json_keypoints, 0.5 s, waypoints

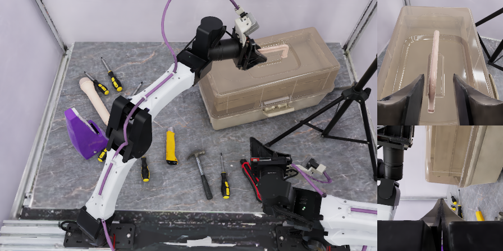R 218 -135 200, 99 -5 -9, -9 -16 -98, 0. L 480 -163 259, 28 -95 -12, -96 -28 4, 36. Camera -169 17 962, 50 3 -87, 2 -100 -3
{"right": {"points": [98.2, -129.3, 210.9, 218.5, -133.8, 210.3, 216.7, -137.1, 190.6]}, "left": {"points": [447.4, -48.6, 272.6, 453.7, -171.0, 259.7, 507.3, -155.3, 257.7]}}

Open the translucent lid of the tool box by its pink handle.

{"right": {"points": [98.1, -128.7, 210.2, 218.4, -133.2, 209.6, 216.5, -136.4, 189.9]}, "left": {"points": [445.1, -47.2, 274.3, 452.2, -169.5, 261.2, 505.6, -153.4, 259.2]}}
